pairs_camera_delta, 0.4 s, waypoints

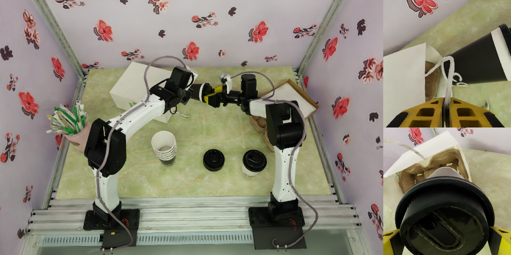R 80 -147 1074, -91 -16 39, 42 -50 76, 74. L -39 -162 992, 13 -32 94, 84 54 6, 4. Camera 965, 0 -51 -86

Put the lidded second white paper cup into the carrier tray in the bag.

R: position x=-15 y=-9 z=+5 rotation rx=-4.2 ry=-0.7 rz=+5.1 grip=-4 | L: position x=-1 y=+5 z=+4 rotation rx=-1.6 ry=-0.6 rz=+0.8 grip=-4
